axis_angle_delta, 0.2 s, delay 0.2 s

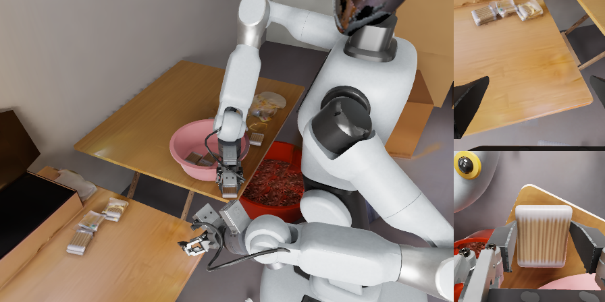R 327 23 15, -1 0 -100, 90 43 0, 53. L 293 341 182, 79 -20 -58, -24 -97 0, 98. Camera -51 834 970, 33 -69 -65, -90 -43 0

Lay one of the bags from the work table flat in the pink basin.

right position: -0.3 0.1 0.9; rotation: -0.46 -0.75 -0.48 0.2; gripper: 4.0
